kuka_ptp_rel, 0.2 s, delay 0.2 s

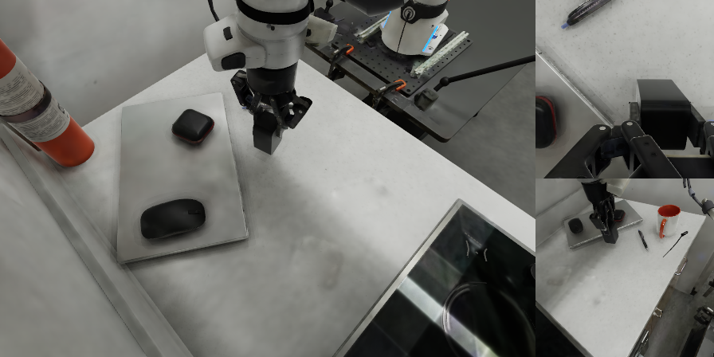R joints -4 21 11 -107 -7 128 -9, 627 59 97, 0 -3 -100, -32 95 -2, 41. Camera 861 312 530, -32 -35 -88, -74 67 0

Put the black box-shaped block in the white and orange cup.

PTP_REL {A1 -1.81, A2 -6.30, A3 -2.14, A4 -4.35, A5 1.72, A6 -1.82, A7 0.57}
GRIP(18.9)
